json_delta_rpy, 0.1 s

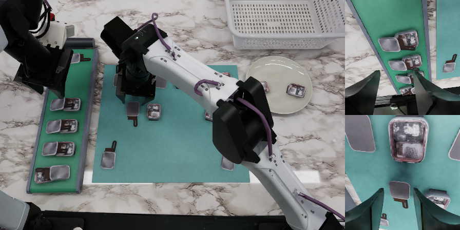R 347 111 27, 16 20 -97, 2 -98 -20, 45. L 320 294 120, 15 -4 -99, -21 -98 1, 52. Camera 7 3 704, 40 0 -92, 2 -100 1

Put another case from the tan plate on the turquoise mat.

{"right": {"position": {"x": 0.3, "y": -0.8, "z": 11.3}, "rotation": {"roll": 0.8, "pitch": -0.7, "yaw": 0.7}}, "left": {"grip": 0.59}}
